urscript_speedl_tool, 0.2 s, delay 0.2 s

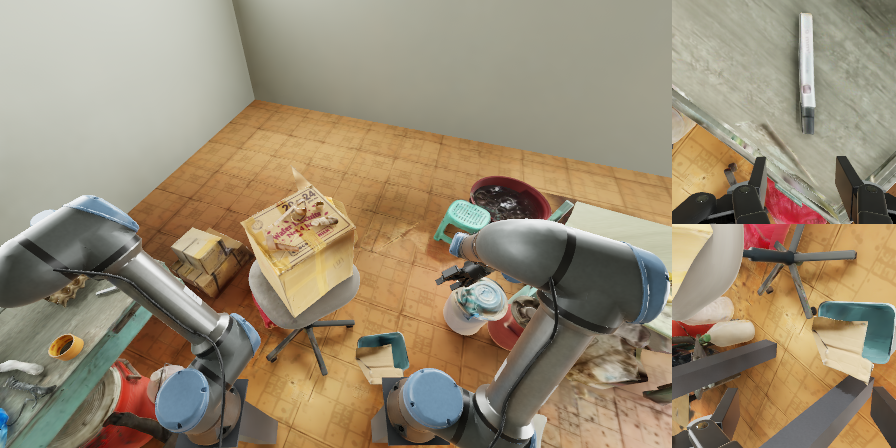R 395 979 503, -63 77 -9, 77 64 8, 87. L -862 953 551, 1 100 0, -35 1 94, 49. Camera 1075, -1 77 64, 100 1 0

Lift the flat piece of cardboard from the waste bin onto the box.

speedl(in_tool([-0.036, 0.241, 0.156, 0.45, -0.06, 0.05]), a=5) # right
rq_move(1) # right
speedl(in_tool([0.000, 0.000, 0.000, 0.00, 0.00, 0.00]), a=5) # left
rq_move(116) # left
